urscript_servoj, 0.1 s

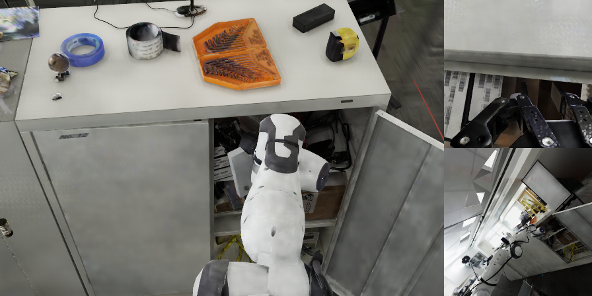R joints 10 79 3 -43 92 127 -30, 848 332 -138, 37 89 -26, 10 24 96, 36. Camera -28 6 855, 63 22 -75, 34 -94 0
servoj([0.1729, 1.3794, 0.0463, -0.7549, 1.5997, 2.2246, -0.5312])
rq_move(151)

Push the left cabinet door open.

servoj([0.1682, 1.3224, 0.0609, -0.8472, 1.6159, 2.2321, -0.5742])
rq_move(152)
